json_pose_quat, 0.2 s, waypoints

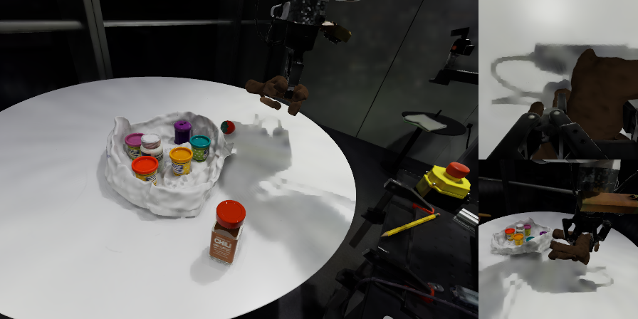R 555 -129 154, -3 -2 -100, -56 83 0, 49. Camera 278 477 366, 45 -68 -58, -77 -63 14
{"arm": {"position": [0.555, -0.129, 0.154], "rotation": [0.018, 0.293, -0.956, 0.005], "gripper": 0.049}}

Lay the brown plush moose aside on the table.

{"arm": {"position": [0.537, -0.173, 0.128], "rotation": [0.003, 0.294, -0.956, 0.000], "gripper": 0.009}}
